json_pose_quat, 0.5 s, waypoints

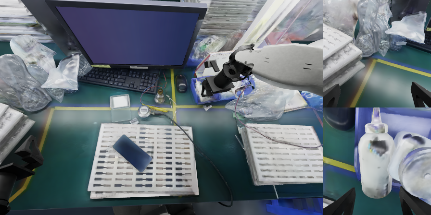R 445 -420 90, 6 12 -99, -5 -99 -12, 57. L 444 251 195, 93 0 -37, 0 -100 -1, 89. Base. Camera 264 -91 597, 34 -19 -92, -36 -93 6
{"right": {"position": [0.445, -0.420, 0.090], "rotation": [0.059, -0.997, 0.029, -0.029], "gripper": 0.057}, "left": {"position": [0.444, 0.251, 0.195], "rotation": [0.004, -0.829, 0.003, -0.559], "gripper": 0.089}, "base": [0.000, 0.000, 0.000]}

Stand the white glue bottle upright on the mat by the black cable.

{"right": {"position": [0.429, -0.415, 0.061], "rotation": [0.058, -0.998, 0.028, -0.026]}}
